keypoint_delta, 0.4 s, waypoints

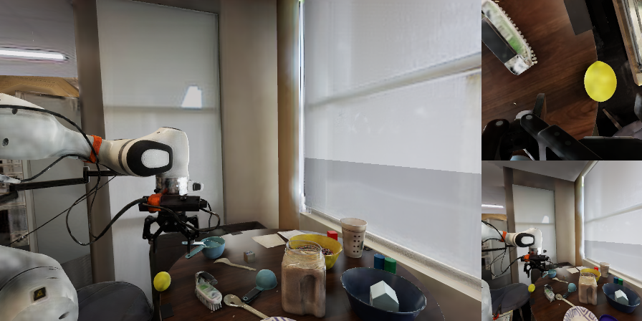R -197 303 635, -3 100 -4, -100 -3 -9, 89. Camera 410, 0 7 100, 100 2 0

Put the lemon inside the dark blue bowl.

R463518501507497511507504510
